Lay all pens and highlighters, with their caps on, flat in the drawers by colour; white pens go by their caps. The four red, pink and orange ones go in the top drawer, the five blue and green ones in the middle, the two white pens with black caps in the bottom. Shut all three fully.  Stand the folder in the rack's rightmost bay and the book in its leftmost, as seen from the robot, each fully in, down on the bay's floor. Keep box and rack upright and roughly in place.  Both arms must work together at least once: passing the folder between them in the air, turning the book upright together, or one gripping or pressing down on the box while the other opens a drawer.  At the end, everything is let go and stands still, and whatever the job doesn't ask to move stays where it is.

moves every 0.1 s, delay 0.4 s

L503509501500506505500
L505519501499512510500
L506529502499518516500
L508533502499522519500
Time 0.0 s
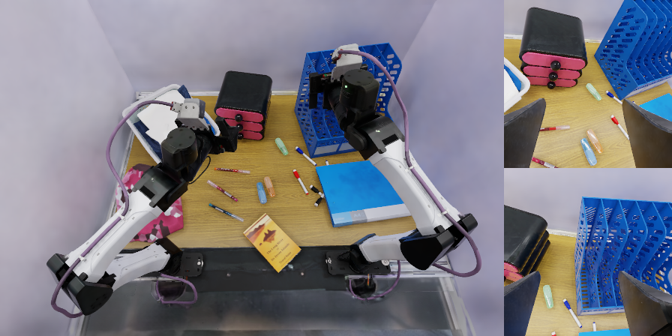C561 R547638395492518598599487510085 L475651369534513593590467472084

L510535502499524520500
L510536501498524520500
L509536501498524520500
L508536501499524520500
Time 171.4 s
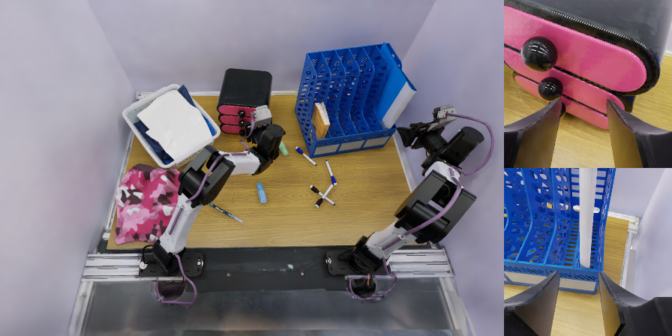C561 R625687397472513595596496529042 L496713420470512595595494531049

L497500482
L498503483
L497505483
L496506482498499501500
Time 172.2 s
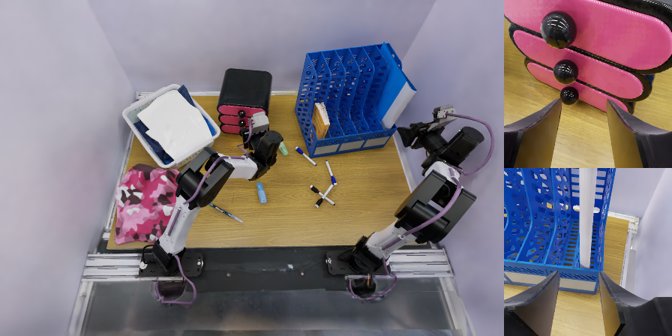C561 R625687397472513595596496529042 L494716415469513594595496532049

L492507488498498503500
L492508489497498503500
L492508489498498503500
L492507489498498503500
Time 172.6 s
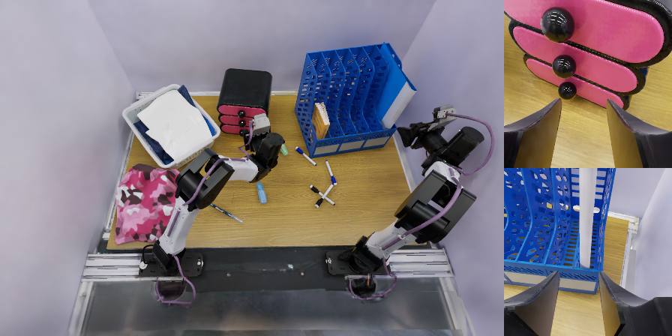C561 R625687397472513595596496529042 L495714412470513595595494531049

L494506491498499503500
L497503495
L498500498
hold
hold
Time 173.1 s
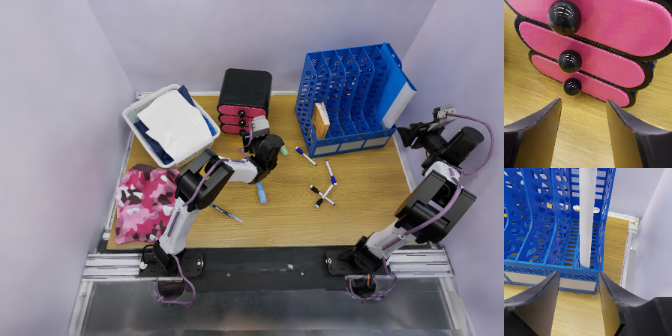C561 R625687397472513595596496529042 L494716411469514594595497532049

hold
hold
L497503505496507500500
L495504510492515499500
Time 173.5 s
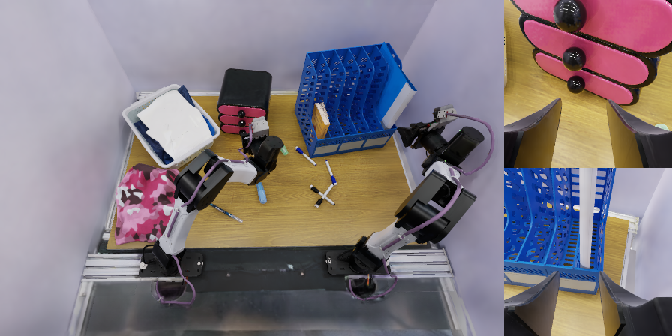C561 R625687397472513595596496529042 L493716410469514594595497532049

L491504516489521499500
L488502521487525498500
L488503523487525498500
L492507519487525500500
L497508519490519501500
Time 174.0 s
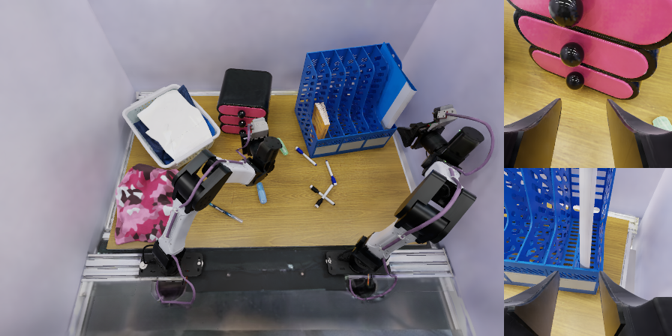C561 R625687397472513595596496529042 L493717409475518595597498526049

L499508519493512502500
L501504521497507502500
L503498526500504501500
L504496525502503500500
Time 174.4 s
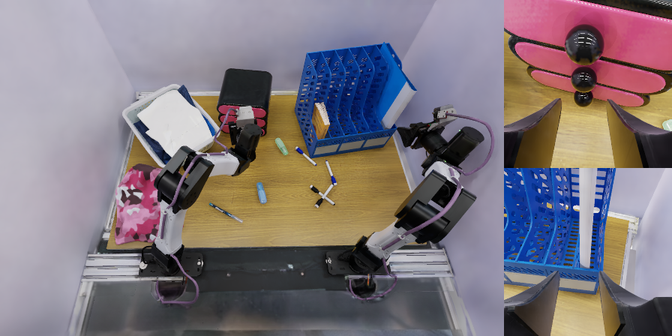C561 R625687397472513595596496529042 L486716416492528596599496510049

L503502519
L502508513499503502500
L503508512499503502468
L502507512499502501468
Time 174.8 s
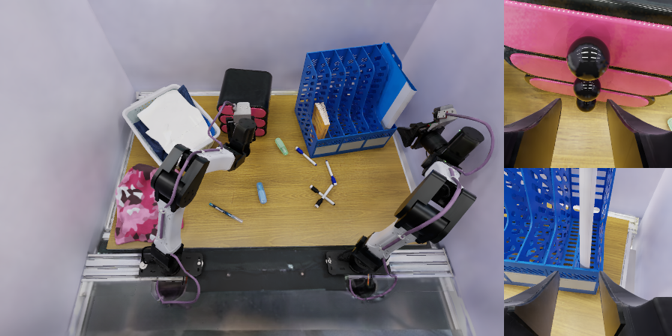C561 R625687397472513595596496529042 L485715419497531595600497505049

L502507512500502501477
L501506511500501501491
L500506507500501501491
L500506504499501501491
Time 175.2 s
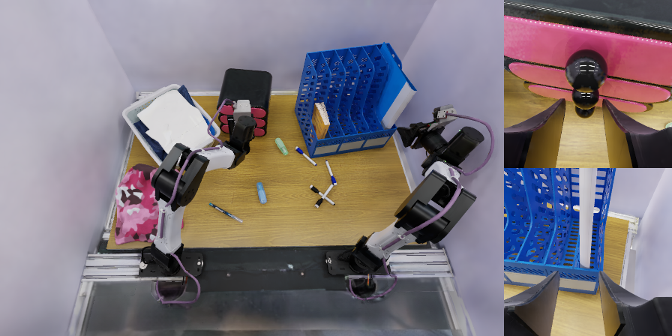C561 R625687397472513595596496529042 L485715421497531595600496504034

L499506501
L499506501
L502507499499499501490
L504507498498496501490
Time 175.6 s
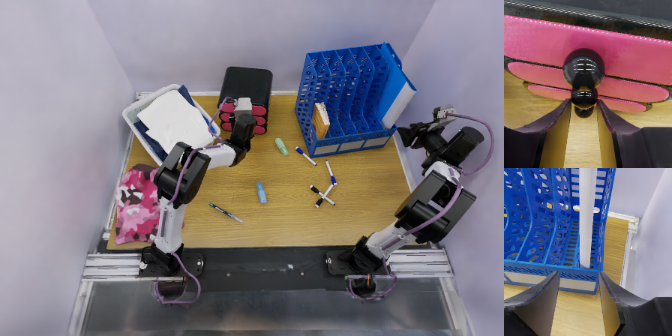C561 R625687397472513595596496529042 L486715423498530595600497503027

L507507497498495500490
L510508495498495500490
L508508492497495500490
L509507491497496500490
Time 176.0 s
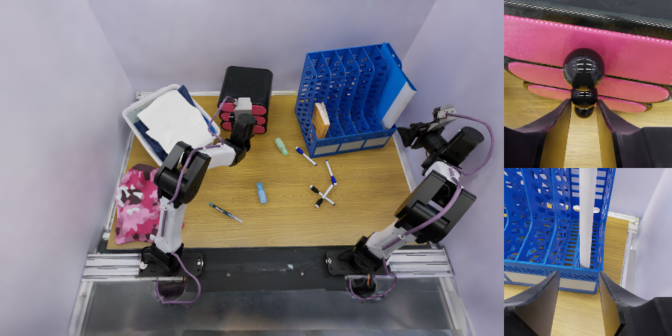C561 R625687397472513595596496529042 L486715424498530595600497503027

L511507491497497500490
L514507491497498500490
L516506490
L514506490
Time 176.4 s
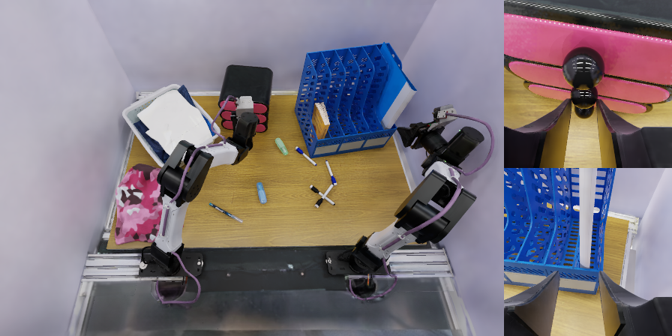C561 R625687397472513595596496529042 L487715426495529596600498506027

L513506489
L512506489
L512506489
L512506489
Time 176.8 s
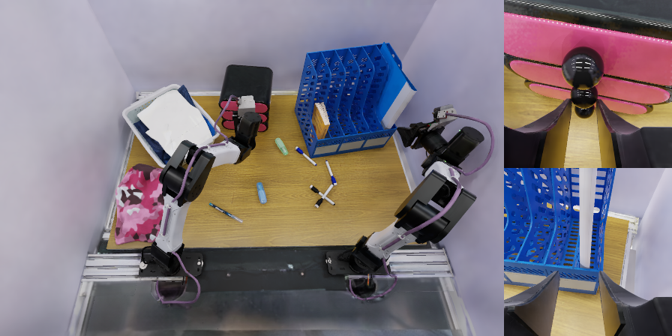C561 R625687397472513595596496529042 L487715426492529595600498509027

L511506490
L510506491498502499490
L509506493498503499490
L508506494498503499490
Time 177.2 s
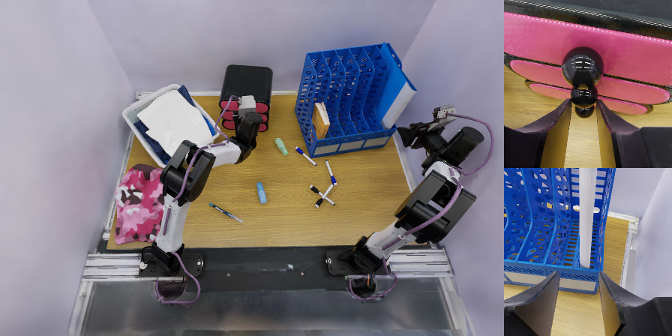C561 R625687397472513595596496529042 L488715426491529595599498510027

L507506495498504499490
L506506496498504499490
L506506496498504500490
L506506496498503500490
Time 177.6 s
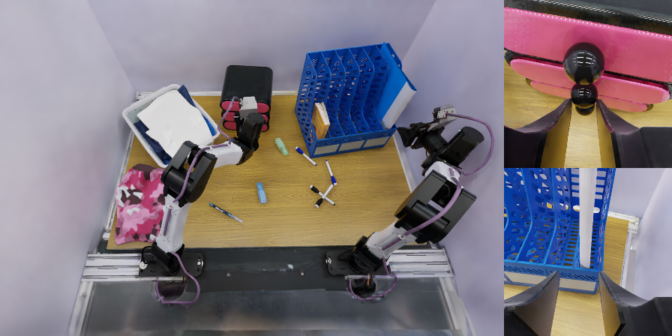C561 R625687397472513595596496529042 L489715425489529595599498512027

L505506496498503500490
L505506496498503500490
L505506496498503500490
L504506497498503500490
L503505497498503500490
L503506497498503500490
L503505497498503500490
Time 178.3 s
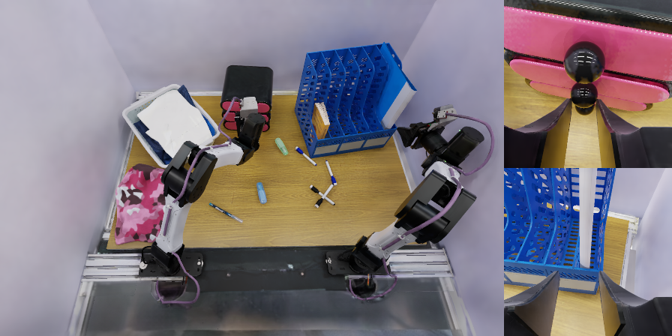C561 R625687397472513595596496529042 L489715424490529595599497511026

L503506497498503500490
L502506497498503500490
L503506497498503500490
L503505497498503500490
L503505497498503500490
L503506497498503500490
R491511496496503499500 L503506497498503500515
R483523491492506498500 L503506497498503500515
R480528489491507498500 L501504498499502501513
R471530485490506498500 L486488511505494501500
R470528485490506497500 L475479521508489500500
R468530483490507497500 L473478523508487500500
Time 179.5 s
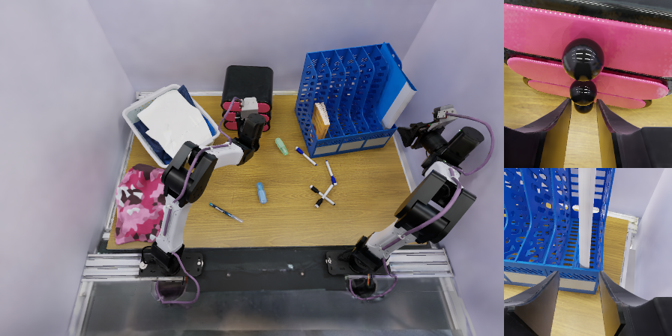C561 R625688397473514595596497528042 L492717422495533594600497507033

R466531483489507497500 L474477524509487500500
R466532483489507497500 L475477525509488500500
R469532483489507497500 L477474526509488500500
R469532482489508498500 L477471528510487500500
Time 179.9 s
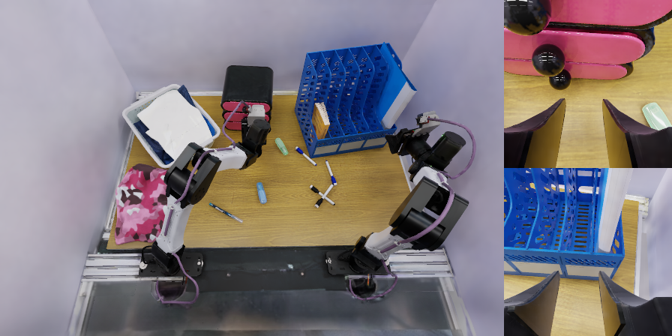C561 R616696394477522595597498524042 L497723418503539592600498498040

R469533481489508498500 L478468530510488499500
R469532481490508499500 L478468530511488499500
R469531482490508499500 L478468527511488499500
R470531482491508499500 L478470525510488499500
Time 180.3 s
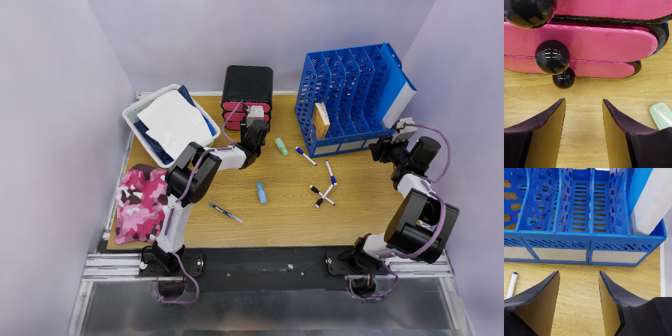C561 R604704390480531593598498521042 L496725419502540592600499499040

R470529483491508499500 L479469523510488499500
R470527484492507499500 L480468523511489499477
R470524485493506499500 L480468523511489499477
R479518488496505500500 L480468523511488499483
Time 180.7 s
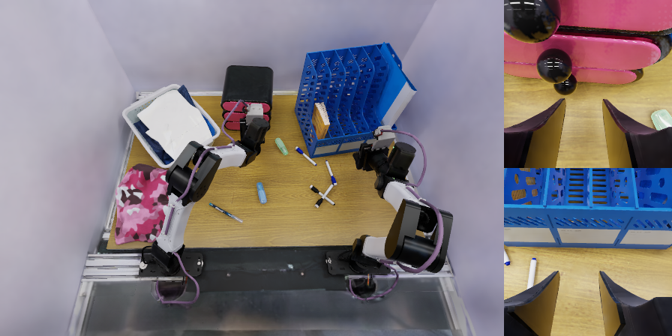C561 R591713386483541590598499519042 L496725421501540592600499500040

R480516488496503500496 L481470521510489499500
R480515490497500500500 L484476515508490500500
R484511492 L488486508506493501500
R490509494 L491488506505494501500
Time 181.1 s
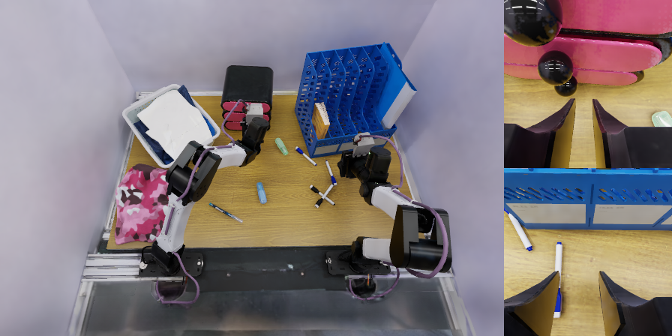C561 R578723381483551584598500519042 L495723423500539592600498501017

R500507496 L492489506505495501500
R502505497 L495489505504497500500
R501505497 L498489494504497499500
R501505496 L500489482504498498500
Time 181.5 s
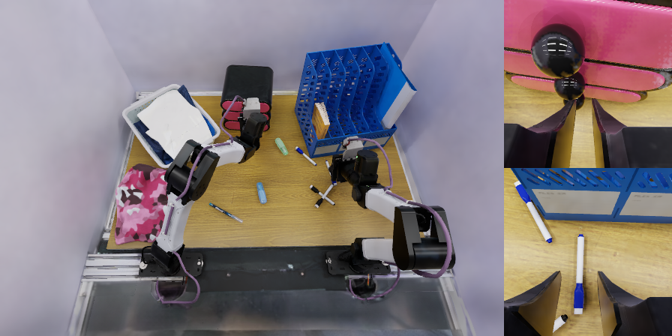C561 R572725379481553583598501522039 L493720425495535593600497506017

R500504497 L503490468503498497500
R500502498 L505493454502500497500
L507495443
L509500438498503498500
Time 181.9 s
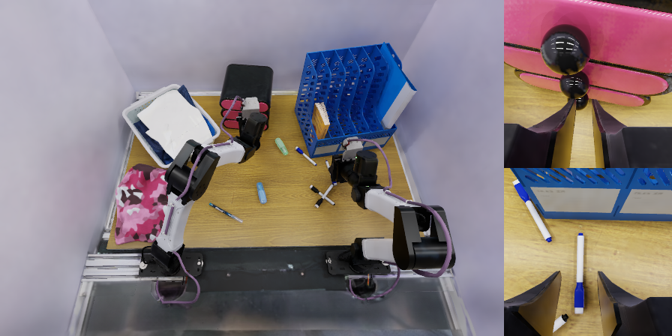C561 R572726379482553583598501520039 L490718426489532594599499512017

L506506446496503498500
L502511447495502499500
L500515445494503500500
L500517445493503501500
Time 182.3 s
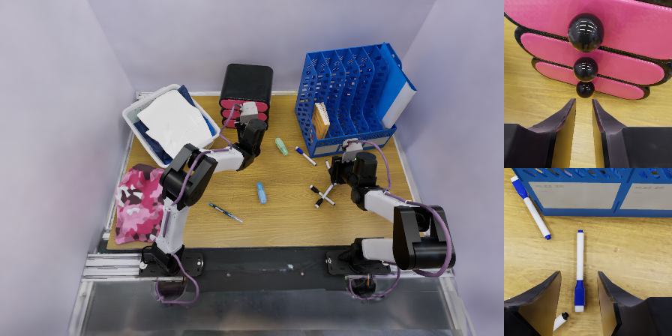C561 R572726378483553583598501520039 L489714418487527595599497515017

L502516447493504501500
L501515450494504501500
L498519453493504502500
L496521455492504503500
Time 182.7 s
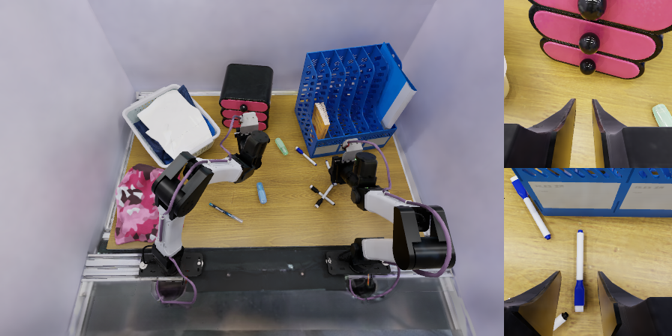C561 R572727378483553583598501519039 L489713406486526596599496515017

L497519459493504503500
L495520460492504503500
L496521459492504504500
L496522459492505504500
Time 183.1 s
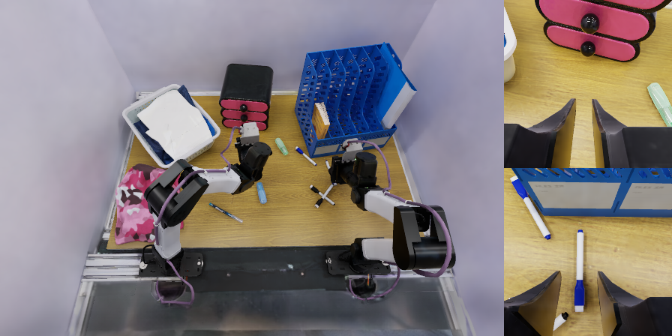C561 R572727378483553583598501519039 L490712396488525596599494514017

L496523465491505505500
L494524472491505506500
L494524478491504506539
L493525479491504506539
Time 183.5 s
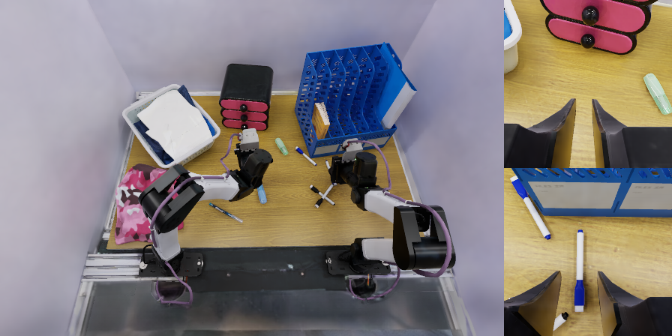C561 R572727378483553583598501519039 L491711390489524596599492514017

L493525479491504506528
L494525479491504506500
L495522481492504506500
L498516487493503504500
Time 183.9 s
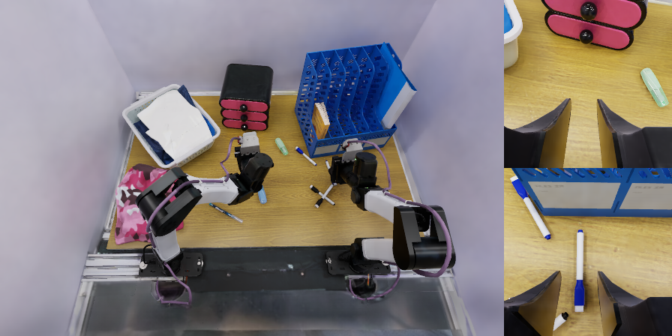C561 R572727378483553583598501519039 L491710387490524596599492513041

L499511492495503503500
L500507496497502502500
L500504498
L500498492499502501500
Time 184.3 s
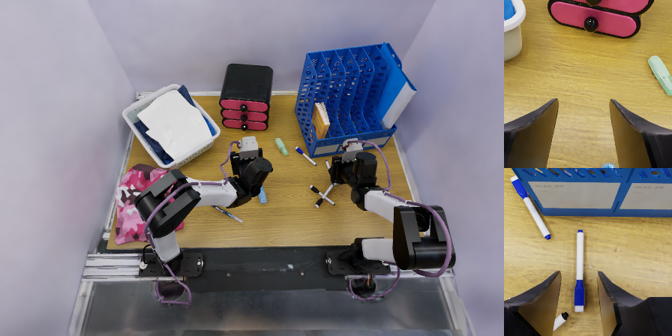C561 R572727378483553583598501519039 L490715383490529595599496511056

L500494486
L499491483500503501500
L499490484
L497493488500501501500
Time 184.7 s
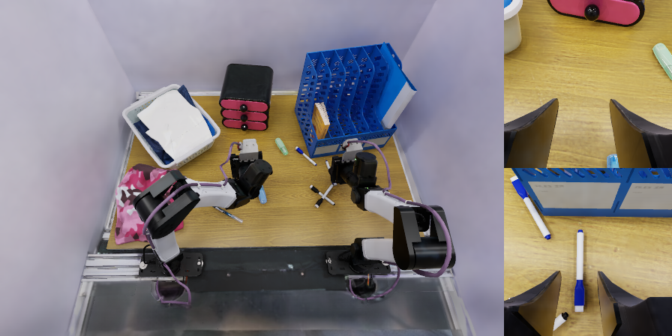C561 R572727378483553583598501519039 L489717381491532594599498510056

L497497492
L495500493500502502500
L493502494500505503500
L492502493500508503500
